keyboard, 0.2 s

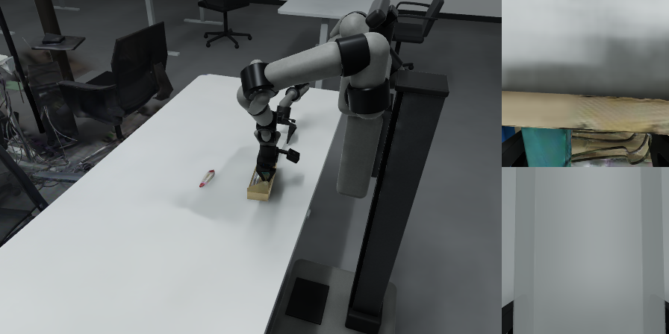R 109 850 1381, -17 87 -47, -94 0 33, 75. L 55 847 1134, 0 100 0, -16 0 -99, 74. Camera 870, 0 58 81, 100 0 0

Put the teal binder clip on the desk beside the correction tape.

R> x7 L> r14 x9
